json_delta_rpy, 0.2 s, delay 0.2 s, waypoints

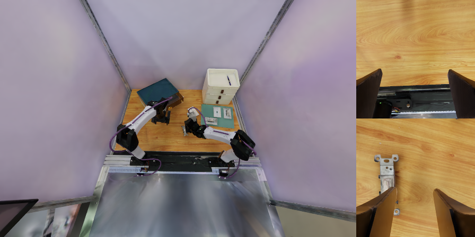R 270 -67 77, 71 17 -69, 24 -97 1, 50. L 272 168 144, 24 -1 -97, -9 -100 -1, 85. Camera -158 25 954, 50 1 -86, 2 -100 0

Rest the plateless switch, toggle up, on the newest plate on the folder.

{"right": {"position": {"x": -10.4, "y": 25.8, "z": 6.0}, "rotation": {"roll": 0.5, "pitch": -0.8, "yaw": -2.2}, "grip": 0.58}, "left": {"position": {"x": -0.7, "y": -0.7, "z": 0.1}, "rotation": {"roll": -0.1, "pitch": -0.4, "yaw": 0.4}}}
